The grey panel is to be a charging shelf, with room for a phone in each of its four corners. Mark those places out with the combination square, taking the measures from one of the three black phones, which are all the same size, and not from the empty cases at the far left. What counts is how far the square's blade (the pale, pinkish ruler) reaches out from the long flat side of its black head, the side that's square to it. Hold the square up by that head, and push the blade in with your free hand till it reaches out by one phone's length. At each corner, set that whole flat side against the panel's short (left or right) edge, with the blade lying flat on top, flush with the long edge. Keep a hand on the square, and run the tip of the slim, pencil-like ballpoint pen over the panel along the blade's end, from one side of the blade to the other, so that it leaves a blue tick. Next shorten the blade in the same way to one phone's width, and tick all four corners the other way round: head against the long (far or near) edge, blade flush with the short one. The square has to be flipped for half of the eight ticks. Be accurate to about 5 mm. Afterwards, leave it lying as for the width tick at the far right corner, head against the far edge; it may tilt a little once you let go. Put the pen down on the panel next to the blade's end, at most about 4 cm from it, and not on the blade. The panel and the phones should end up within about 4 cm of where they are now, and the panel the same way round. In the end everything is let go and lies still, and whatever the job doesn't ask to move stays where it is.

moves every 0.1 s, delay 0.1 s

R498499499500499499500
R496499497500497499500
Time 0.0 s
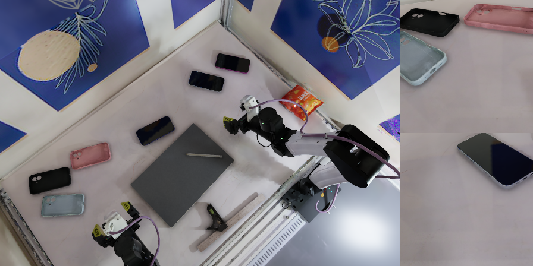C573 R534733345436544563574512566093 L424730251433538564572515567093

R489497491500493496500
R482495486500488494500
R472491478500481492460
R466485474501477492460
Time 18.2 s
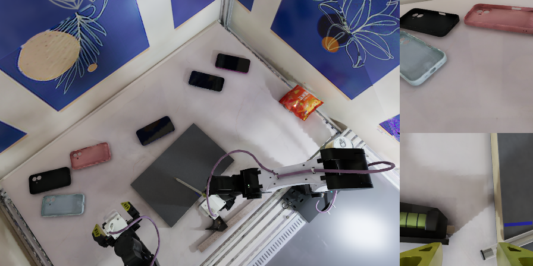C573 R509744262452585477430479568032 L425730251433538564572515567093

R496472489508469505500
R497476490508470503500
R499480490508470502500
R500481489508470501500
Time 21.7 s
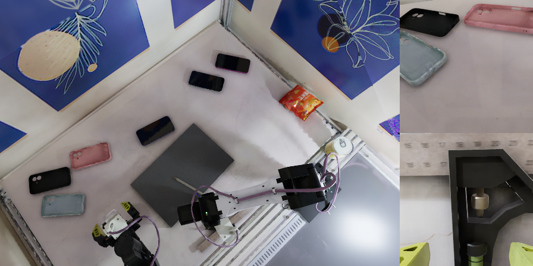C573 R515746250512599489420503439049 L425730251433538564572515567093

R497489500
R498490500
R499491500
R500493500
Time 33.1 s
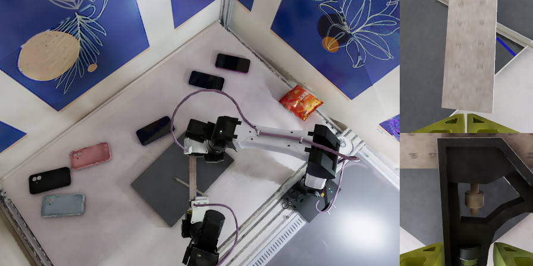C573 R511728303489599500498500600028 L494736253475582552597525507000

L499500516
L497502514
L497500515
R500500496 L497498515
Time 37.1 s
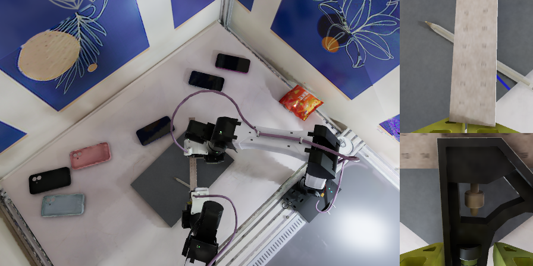C573 R512728302489599499496501600028 L495733260477580555597523508000

R499503521501516501490 L494510490502482502500
R499504528501523501490 L493511496504478502500
R500507535501529501490 L493511502506475502533
R499508540502533501490 L492509504508473502533
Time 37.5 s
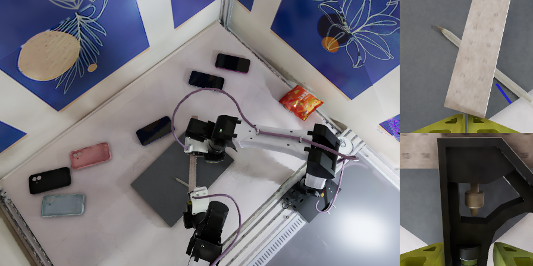C573 R512729304490600499505502600028 L494732263469576558595521524006

R498509543502534501490 L491508503508472502521
R496509544503534502490 L490508501508472502500
R496509545504534502490 L489509500508472502500
R497510546505534502490 L489510498508473503500
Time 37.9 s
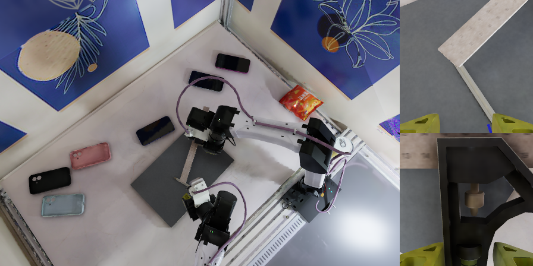C573 R514732312493600498532504595028 L494732270456568558586514549033

R496509545505531502490 L489511496507473503500
R495510544506529502490 L489512494506474504500
R495509540506525502490 L488513490504475504500
R495509537507522502490 L488514486502476505500
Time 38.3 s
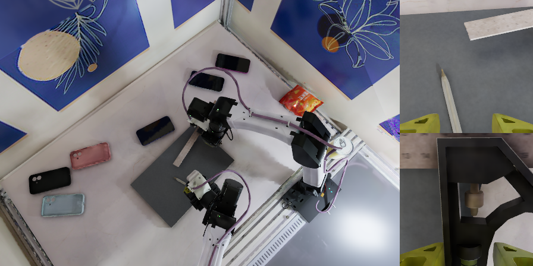C573 R515735319495600498554504584028 L493731278444561556571501570033

R495512532507518502490 L488515482499480506500
R495514530508515503490 L489515479497483506500
R495512527508511503490 L489514474493488507500
R497513525508509502490 L490518473491491508500
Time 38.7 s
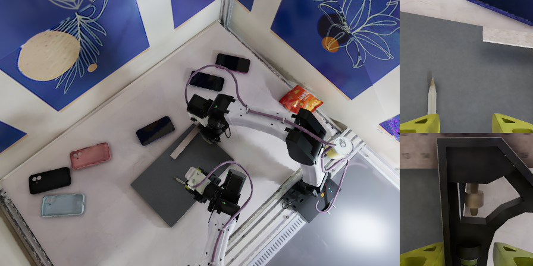C573 R514738322495600498563505578028 L492732283436556552556489582033

R499515523507508501490 L491520472490494508500
R502516522507508500490 L492521473489495508500
R503514521506508500490 L493521473488497508500
R503511521506508500490 L493521473488498508500
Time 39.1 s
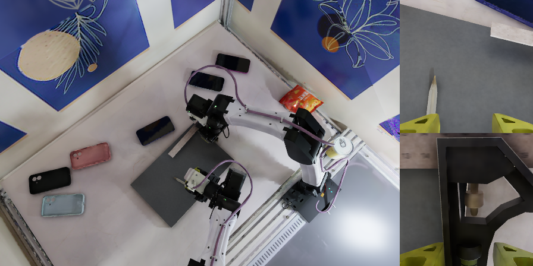C573 R513740323493600499563505577028 L491734283433556549551487585033

R503509521507508500490 L493521473488498508500
R503509520507508500490 L494520474488499508500
R503509520506507500490 L493519473487499508500
R503507518506506500490 L494517474488499508500
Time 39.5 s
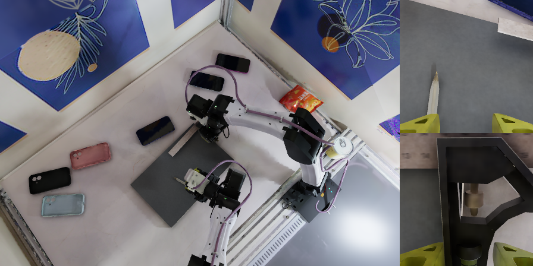C573 R513741324493600501565504576028 L491736283432556548550487586033

R501504513505504500490 L494516474488499508500
R499502507503502500490 L494515474488499508500
R498500502 L494514474488500508500
L494513474488500508500
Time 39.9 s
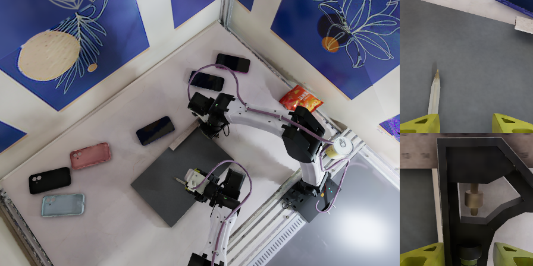C573 R514742329493600506569501573028 L491737282432556547550488586033

R499499499 L494513474488500508500
R499498499 L494513475488500507500
R499498499 L493513477489499506500
R499498499 L492510480490499505500
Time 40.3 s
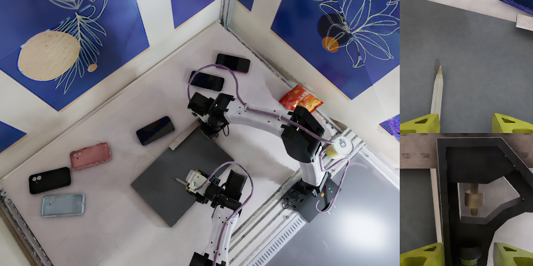C573 R514743329494600506569500573028 L491738281431555547550490586033

R499498499 L493506485492500504500
R499498499 L495502489494500503500
L498500494496500502500
L499498498
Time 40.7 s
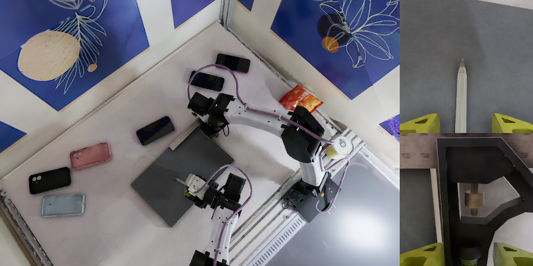C573 R514743329494600506569500573028 L490741277428555542550498587033

L500498500
L501498502
L502497503
L502497503
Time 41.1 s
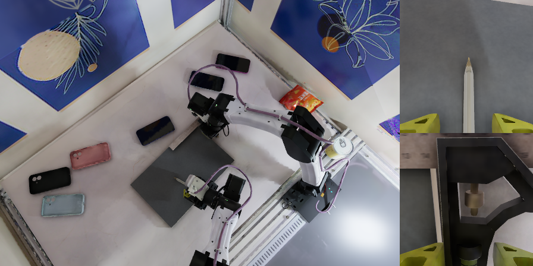C573 R514742329493600506569500573028 L489741276428555541550501587033

L502497503
L501497503
L501498503
L501498503
L501497503
L501498503
L501499502
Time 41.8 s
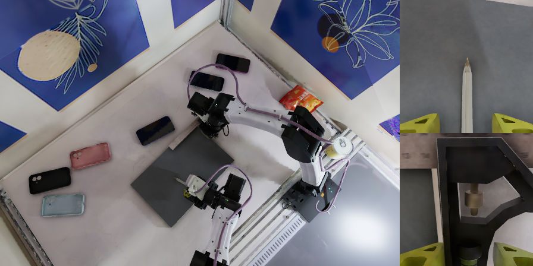C573 R514742329493600506569500573028 L489740276428555542550500587033

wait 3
R500501500 L500502500
R500503500 L500504500
R500505500501500501490 L501509500
R500508499 L501513499
R501509499 L501513499
R501510498501500501490 L501513499
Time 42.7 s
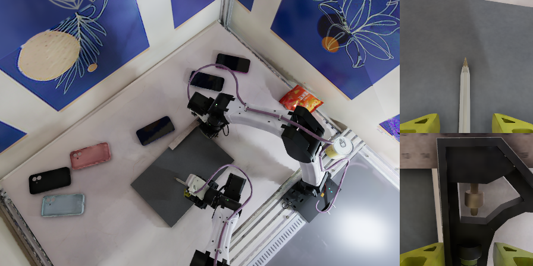C573 R513742329493600506569501573028 L490741276428555542550500587033

R501511497 L501513498
R499510495 L500512497
R497508494 L500511497
R496508493 L499509497
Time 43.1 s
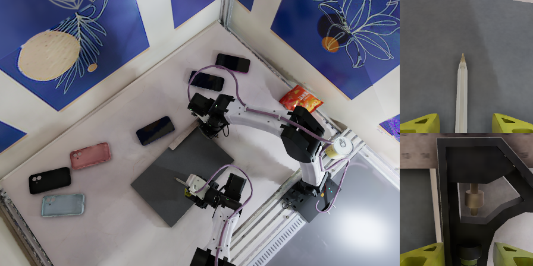C573 R513744329492600506569501573028 L490742277428555542550499587033

R496508493 L499509496
R498509494 L499510496
R499510496 L499509496
R500510497 L498509496
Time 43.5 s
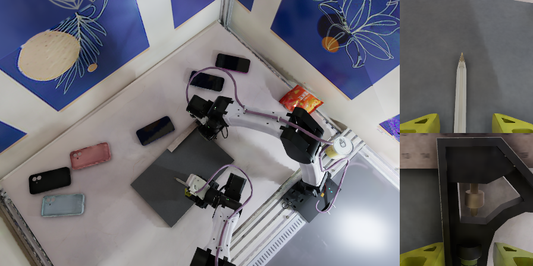C573 R512743327492599506568501573028 L490743277428555542550498587033

R501511498 L499506497
R501511497 L499503498
R502511497
R502511497
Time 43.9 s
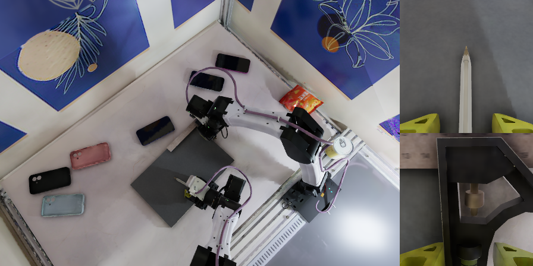C573 R512743328491599507568501573028 L490744276428555542550500587033

R502511497
R502509497
R501506499
R500503500
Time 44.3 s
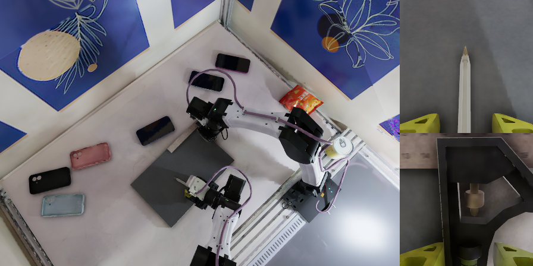C573 R512746327492599506569501573028 L490744276428555542550499587033

hold
hold
hold
R500501500501500500490 L500500500499501500467
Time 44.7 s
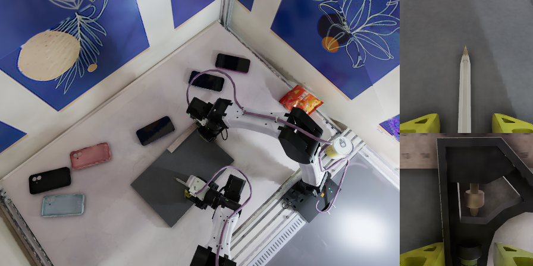C573 R512746327492599507569501572028 L490744276428555542550499587033

L500500500499501500467
R501501500 L500500500499501500488
L501500501500500500494
R501501501501500501490 L501499501500500500494
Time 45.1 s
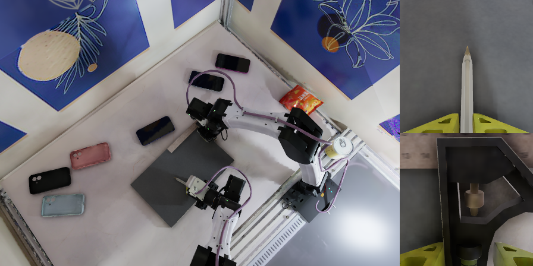C573 R512746327492599507569500572028 L490744276428555542550499587007

L501499501500501500494
L501495500
L500490500
L500483501500500499494
L499476503500500498494
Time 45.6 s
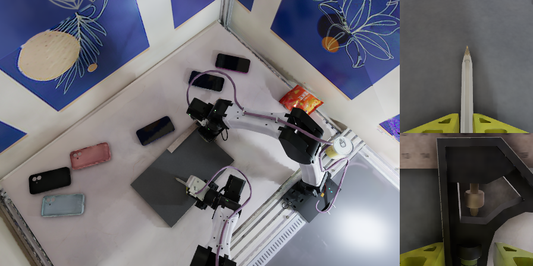C573 R512746327491599508569500572028 L490745276428555542550500587007

L494471509500501493494
L491466516501501489494
L485463526501501481494
L481465532501501477494
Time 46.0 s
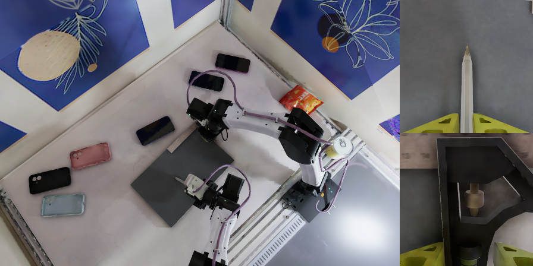C573 R512746327491599508569500572028 L488741277431559542551498586007

L481468534500503473494
L485472532499505471494
L490474530499507470494
L493474529500507469494
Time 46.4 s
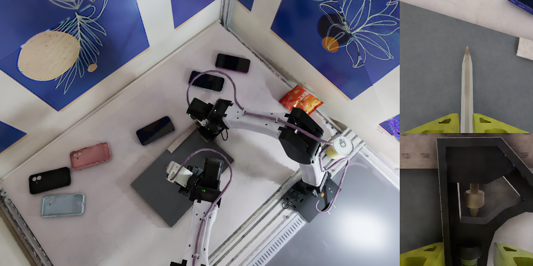C573 R512746327491599508569500572028 L480735287445573540547487587007

L496475526500508469494
L498477524500508468494
L501483521499508469494
L503489518498507469494
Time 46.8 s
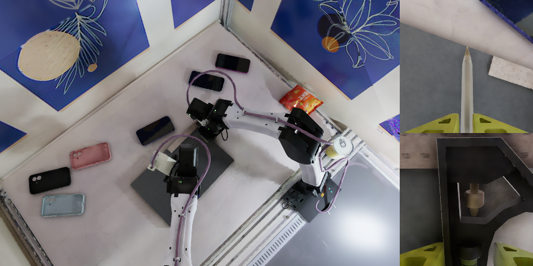C573 R512746327491599508569500572028 L475728295467585542544474586007

L506498513497507471494
L508501509497507472494
L509500507498507476494
L509496508499506479494
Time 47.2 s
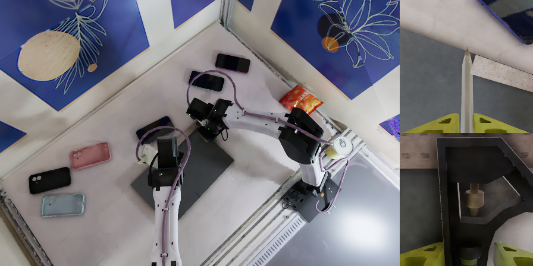C573 R512746327491599508569500572028 L473727299490591541538466586007

L508494507500505484494
L507494506501504487494
L506494504501503491494
L504494505502503493494
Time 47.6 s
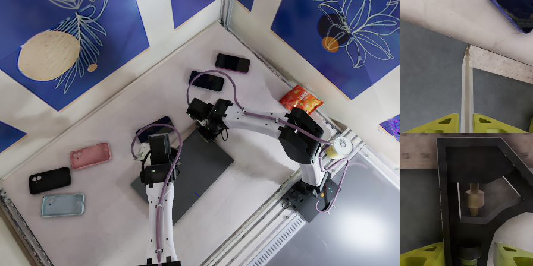C573 R512746327491599508569500572028 L475728300501592539536463585007

L503494506502502494494
L502494506502502495494
L501497506502501496494
L501502504501501497494
